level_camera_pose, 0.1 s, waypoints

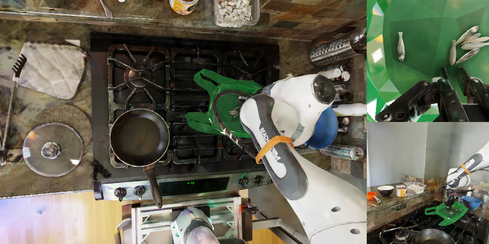R 391 695 65, 0 100 0, -99 0 17, 20. Camera 770, 21 98 -1, 98 -21 0
R598674266500600500401500517020

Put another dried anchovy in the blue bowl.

R597674266500600500402500518020
